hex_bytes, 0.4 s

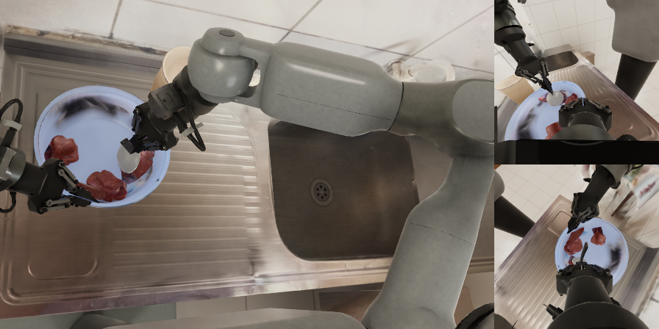R 163 797 259, -17 97 -18, -65 2 76, 6. L 106 812 155, 82 57 -10, -21 14 -97, 5. Camera 1020, 44 85 28, 89 -46 0

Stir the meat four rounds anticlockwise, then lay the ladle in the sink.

7418AC7E36C089E790FFF7FD7FE7FC800800800FFF
